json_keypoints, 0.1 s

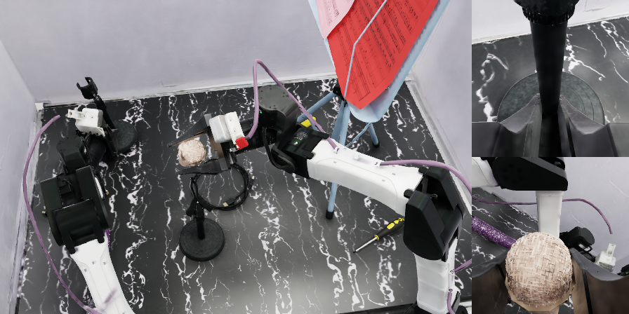R 299 177 319, -22 97 0, 83 19 52, 48. L 604 367 46, 94 -34 -9, -34 -94 7, 16. Camera -176 141 991, 56 -8 -82, -14 -99 1
{"right": {"points": [326.3, 59.8, 318.2, 271.3, 170.3, 300.9, 327.5, 183.1, 336.2]}, "left": {"points": [491.8, 407.7, 56.5, 598.2, 349.9, 47.6, 610.2, 383.8, 45.0]}}

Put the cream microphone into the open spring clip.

{"right": {"points": [331.8, 57.4, 319.1, 291.3, 171.0, 313.6, 312.6, 176.3, 327.1]}, "left": {"points": [491.7, 415.1, 50.0, 601.1, 365.5, 41.4, 607.8, 384.3, 41.2]}}
